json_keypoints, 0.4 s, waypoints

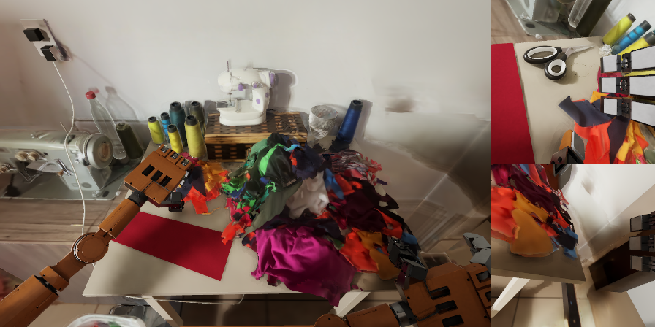R 350 -429 101, 77 1 -64, 31 87 38, 114, tips -129 -30 147, -227 -162 111, -203 -195 108, -175 -220 96. L 583 242 49, 9 28 -96, 92 35 18, 60, tips -133 56 132, -154 125 129, -129 153 129, -103 176 117. Base. Camera 83 0 679, 71 0 -70, 0 -100 -1
{"right": {"points": [257.0, -430.4, 177.5, 329.0, -487.8, 75.4, 370.2, -371.1, 126.7], "thumb": [-128.9, -29.8, 147.4], "index": [-226.6, -162.4, 111.0], "middle": [-203.5, -194.7, 108.1], "ring": [-175.4, -220.5, 95.7]}, "left": {"points": [572.5, 208.7, 163.8, 619.6, 256.2, 56.4, 545.8, 227.9, 41.6], "thumb": [-133.5, 55.8, 131.7], "index": [-154.2, 125.5, 128.9], "middle": [-129.3, 152.7, 128.5], "ring": [-102.8, 176.0, 117.0]}, "base": [0.0, 0.0, 0.000]}

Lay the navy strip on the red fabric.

{"right": {"points": [257.2, -430.6, 177.5, 329.1, -488.1, 75.5, 370.3, -371.3, 126.7], "index": [-226.4, -162.3, 111.2], "middle": [-202.7, -194.2, 108.7], "ring": [-175.1, -220.2, 96.0]}, "left": {"points": [585.3, 215.0, 148.5, 632.4, 260.3, 40.1, 558.4, 233.0, 26.2], "thumb": [-133.5, 55.6, 131.9], "index": [-154.4, 125.6, 128.9], "middle": [-129.4, 152.8, 128.5], "ring": [-103.2, 176.4, 116.9]}}
